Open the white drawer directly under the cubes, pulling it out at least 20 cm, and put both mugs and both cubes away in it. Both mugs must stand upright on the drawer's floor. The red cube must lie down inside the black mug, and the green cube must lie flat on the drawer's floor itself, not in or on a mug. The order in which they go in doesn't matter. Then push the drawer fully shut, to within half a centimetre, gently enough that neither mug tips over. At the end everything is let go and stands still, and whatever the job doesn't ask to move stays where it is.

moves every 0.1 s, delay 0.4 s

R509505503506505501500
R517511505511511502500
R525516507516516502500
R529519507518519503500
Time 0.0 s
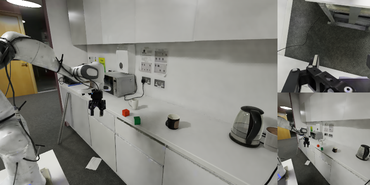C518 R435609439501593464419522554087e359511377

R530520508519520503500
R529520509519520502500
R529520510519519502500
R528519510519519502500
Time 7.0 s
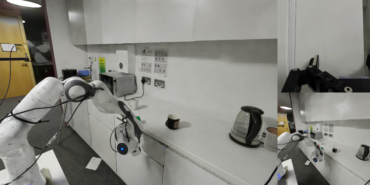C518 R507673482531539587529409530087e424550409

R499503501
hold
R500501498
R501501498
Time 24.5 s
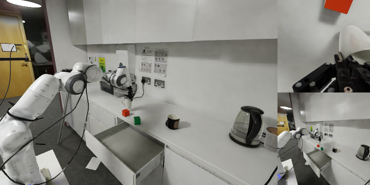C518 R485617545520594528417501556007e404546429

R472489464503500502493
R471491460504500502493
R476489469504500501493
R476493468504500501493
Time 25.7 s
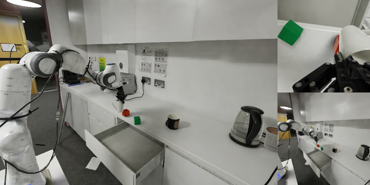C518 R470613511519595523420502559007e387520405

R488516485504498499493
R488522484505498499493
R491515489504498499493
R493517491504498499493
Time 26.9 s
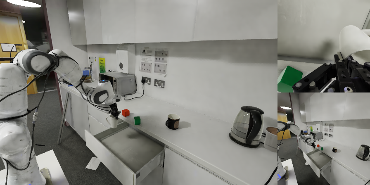C518 R458640492518596523420501560007e384518401

R507529505503499498493
R507534506503499498493
R508526507503499498493
R509527508502499497493
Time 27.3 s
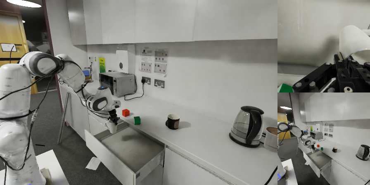C518 R457651490518595524420500561007e388521405

R510525509502499497493
R510524510503500497493
R509521512503500498493
R510515513503500498493
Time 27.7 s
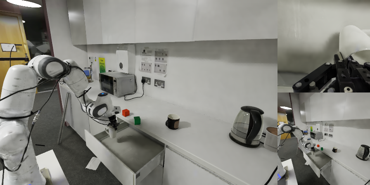C518 R456663488517595524421499561007e393525409

R511511514503500498493
R513507515503500497493
R513505515503500497493
R513504515503500497493
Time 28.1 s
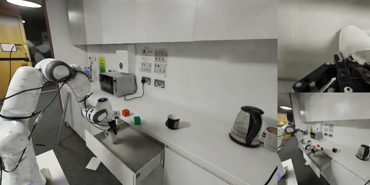C518 R455672487517595524420499560007e397529413

R512503515503500497493
R512503514503500497493
R512503514502501498493
R511503513
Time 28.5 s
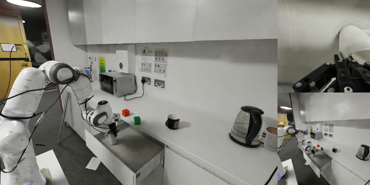C518 R455676487517595524420499560007e399531416

R511503513
R510503512
R510503512
R510503512
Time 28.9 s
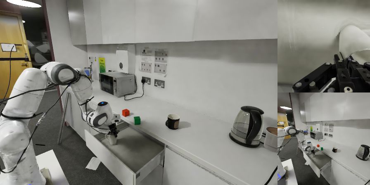C518 R456678488518595525420500560007e400533417

R510503511
R508503510
R505503507
R502503504
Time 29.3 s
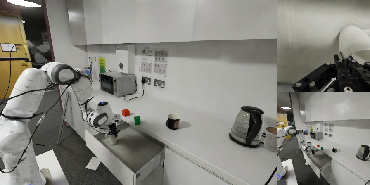C518 R456678488518595525420500560007e400533417

R500503501
R498503499
R498503498
R498503498
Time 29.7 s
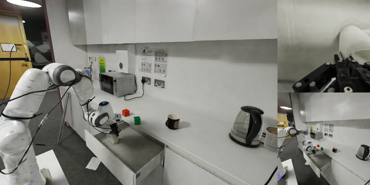C518 R459678491520595526420500561007e400534418

R498503498500500500525
R498503498500500500525
R498503498500500500525
R499498499501500500515
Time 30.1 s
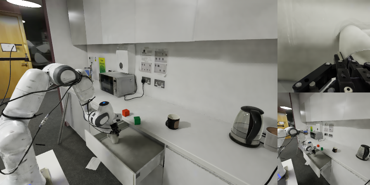C518 R459678491520594526420500561007e401535419

R501494500501500499506
R501492500
R501492500
R500493499
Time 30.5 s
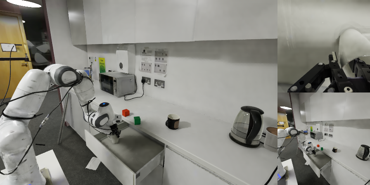C518 R458680491519595525420500560029e401536419

R499494498
R498496497
R497498496
R497500496
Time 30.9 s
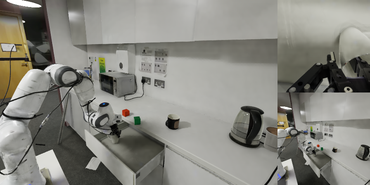C518 R459680491520594526420500561032e401536420

R497480496
R497459497
R501437496501501500500
R504423495501502499500
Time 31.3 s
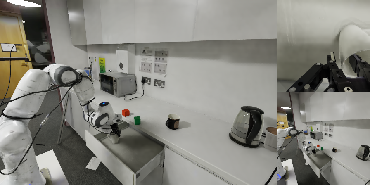C518 R459678492520594527420500561032e401535419

R513420491502503498505
R520423489502503498505
R531432487503503498500
R540439487502502498500
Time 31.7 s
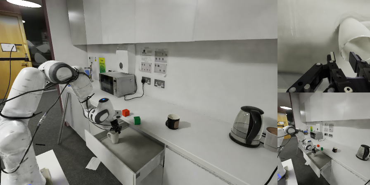C518 R461668492522593528421500561032e397530414

R551448489502501498500
R559454492502501498500
R558465496502501498500
R554474499502500499500
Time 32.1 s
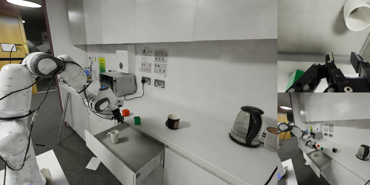C518 R467646491526592530424500565037e389521404

R549480502502499499500
R538489505
R540493506501498500500
R543494505501499500500
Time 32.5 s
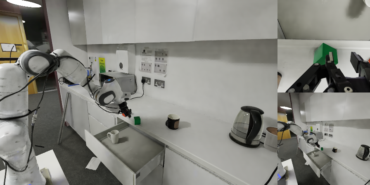C518 R485628486532589532427501569037e388518398

R550492504501499499500
R543495504
R545496504501499499500
R548496504501499499500
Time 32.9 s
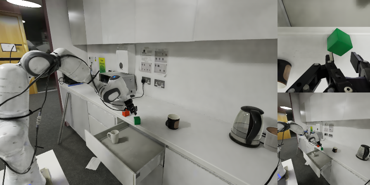C518 R495622484534588534428501570037e391519398

R553495503502499499500
R546498503
R548499502501499500500
R549499502502499499500
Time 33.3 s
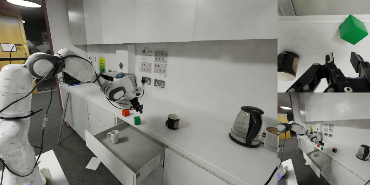C518 R506618483536586535430501571037e395521399

R554498502
R547500503502499499500
R549501503
R551502503502499499500
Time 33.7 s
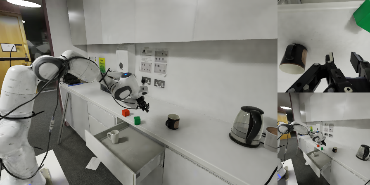C518 R518615482539585535431501573037e401525400

R554501502502499499500
R548503501
R545504502502499499500
R541505502
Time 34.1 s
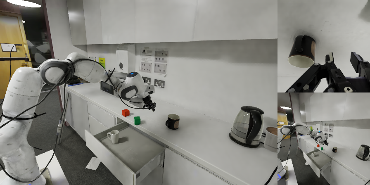C518 R530613481541584536433501574037e406529401

R537505503
R534506502501498500500
R530506502
R526506502501498500500
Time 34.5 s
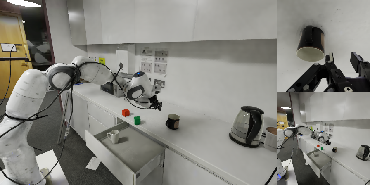C518 R541611480543582537434501575037e413534402

R524507502
R522507502501498500500
R521507501
R520507500
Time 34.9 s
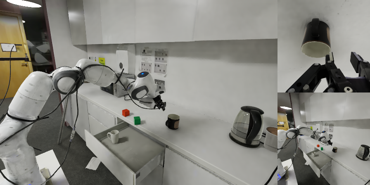C518 R547610480544582537434501575037e417538403

R518507500501498500500
R515507500
R512508501
R511508501
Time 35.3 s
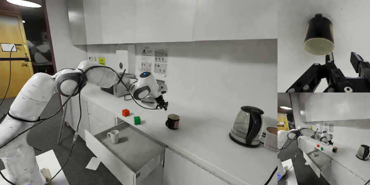C518 R551610480544581538435501576037e419541403

R510508501
R510508501
R509506501
R507503501
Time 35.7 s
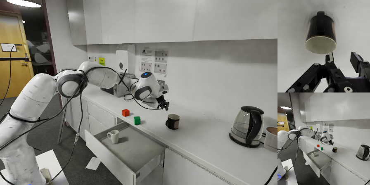C518 R553610480545581538435500576037e420542404

R504500502
R501498502
R499498501
R498498500
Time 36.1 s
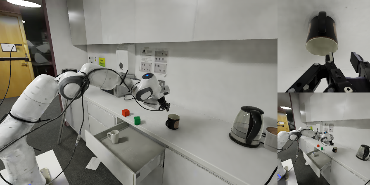C518 R554612480544581539434500575037e422544404

R498500499
R498500499
R498500499
R509504508501501499500
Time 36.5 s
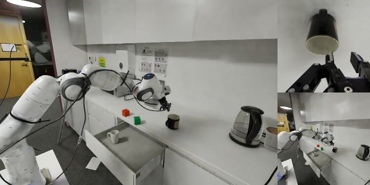C518 R556612481544581539433500574037e423546404

R520509517
R525511521502501498500
R526521521502501497500
R524528518502502497500
R520529515502502497500
R518525513502502497500
R516515511502502496500
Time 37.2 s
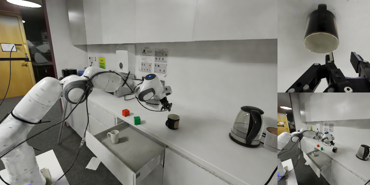C518 R558614484544580541433499574037e425550405

R513510509501502496500
R510508507501502496500
R508508506501502496500
R507508505501502496500
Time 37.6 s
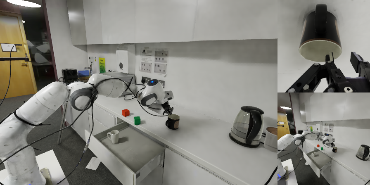C518 R562623487543580541433498574037e429559408

R506509505501502496500
R506509505501502497500
R505509505501502497500
R505506504501502497500
